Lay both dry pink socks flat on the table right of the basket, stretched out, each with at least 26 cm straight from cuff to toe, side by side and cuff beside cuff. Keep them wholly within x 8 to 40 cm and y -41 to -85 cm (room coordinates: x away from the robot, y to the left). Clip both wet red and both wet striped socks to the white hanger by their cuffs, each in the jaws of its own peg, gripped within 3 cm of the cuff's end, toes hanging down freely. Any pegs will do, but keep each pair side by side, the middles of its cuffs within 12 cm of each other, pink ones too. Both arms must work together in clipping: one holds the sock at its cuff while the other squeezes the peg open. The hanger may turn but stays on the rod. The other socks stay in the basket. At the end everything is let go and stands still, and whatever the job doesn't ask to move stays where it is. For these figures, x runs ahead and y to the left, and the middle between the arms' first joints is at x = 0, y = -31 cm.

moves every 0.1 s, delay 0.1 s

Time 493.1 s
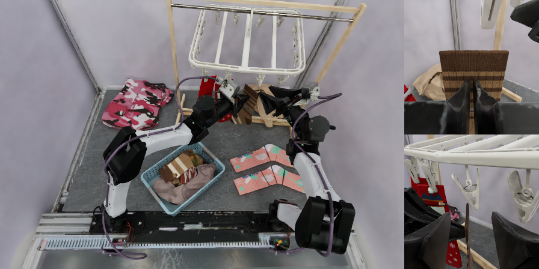C555 R560624384444462573579501561048 L550639392579477557559500419003

L501505501
L502506501
L502506501
L502506500
L502506500
L502505500
L502505500
L502505500
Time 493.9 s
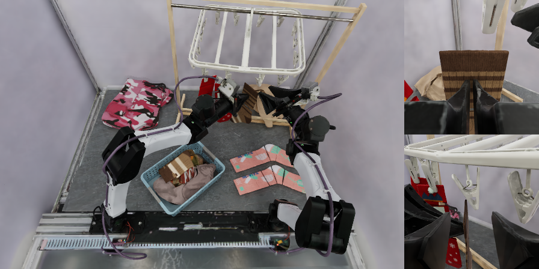C555 R560624384444462573579501561048 L550639393579477557559501419003

L502505500
L502505500
L502505500
L502505500
L501505500
L501505500
L501505500
R495494503500501500495 L501504500
R490489506500503500495 L501504500
R486484509500503500495 L501503500
R487480512501504500500 L501502500
R491482515501505500500
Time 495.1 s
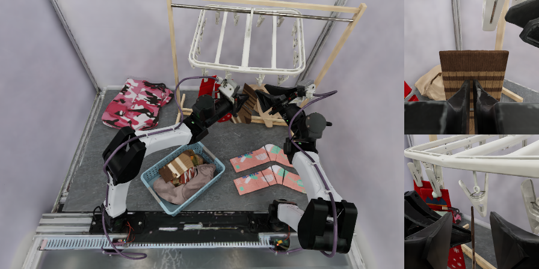C555 R556620385444461573579501561044 L550639393579477558559500419003

R493488518500504500500
R496496517498504499500
R497497516498503499500
R497495513
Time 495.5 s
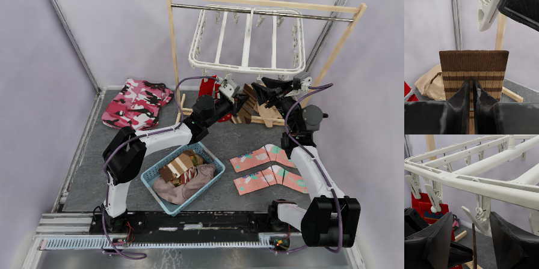C555 R554618388446461574581501559044 L550640393579478558559500419003

R496493512
R496494511
R497496508
R498497505
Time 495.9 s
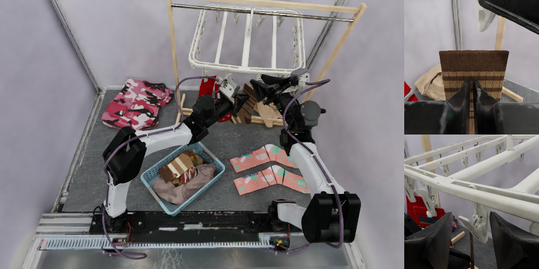C555 R553617391447461575581501558044 L550640393579478558559500419003

R499496504500500500460
R499496503500500500460
R499496503500500500469
R499496502500499500486
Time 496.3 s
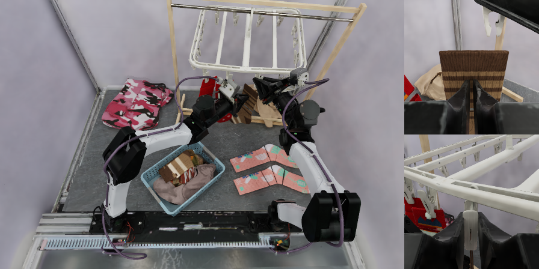C555 R552617392447462576582501558014 L550640393579478558559500419003

R499496502501499500486
R500496501501500500486
R500496501501498500490 L502501501
R502496500 L504503503
